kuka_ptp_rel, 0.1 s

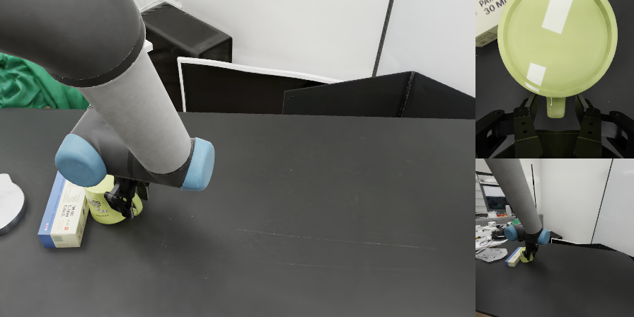R joints -192 -49 113 -154 -88 -78, 569 28 56, 1 4 -100, 92 -40 0, 45. Camera -76 -201 821, 71 3 -70, 4 -100 0

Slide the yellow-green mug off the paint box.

PTP_REL {A1 -0.03, A2 -0.04, A3 0.13, A4 -0.09, A5 0.00, A6 -0.02}
GRIP(4.9)
